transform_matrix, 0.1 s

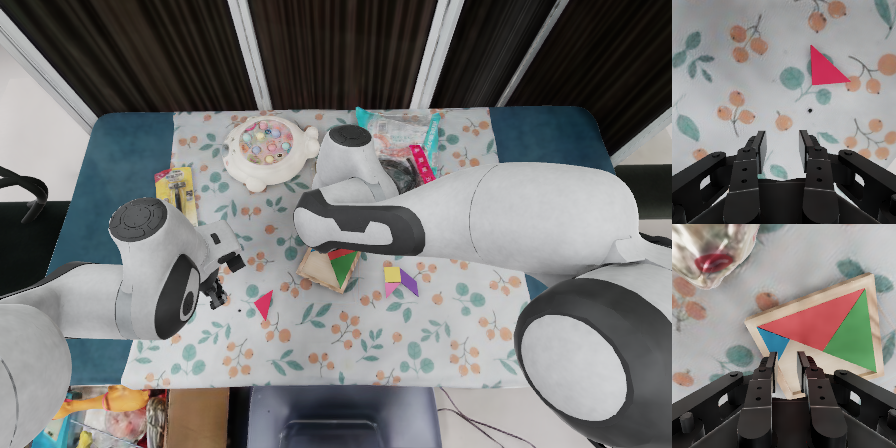R 539 9 42, -19 19 -96, -72 -70 1, 19. L 426 220 98, 0 0 -100, -86 -51 0, 30. Camera 226 -21 840, 41 -1 -91, -2 -100 0
right matrix: 0.673 -0.715 -0.190 0.539 -0.690 -0.699 0.188 0.009 -0.267 0.005 -0.964 0.042; gripper: 0.019
left matrix: 0.509 -0.861 -0.005 0.426 -0.861 -0.509 0.001 0.220 -0.003 0.004 -1.000 0.098; gripper: 0.030

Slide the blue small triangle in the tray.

right matrix: 0.645 -0.745 -0.173 0.543 -0.719 -0.667 0.193 0.016 -0.260 0.000 -0.966 0.040
left matrix: 0.508 -0.861 -0.004 0.426 -0.861 -0.508 0.001 0.220 -0.003 0.003 -1.000 0.098
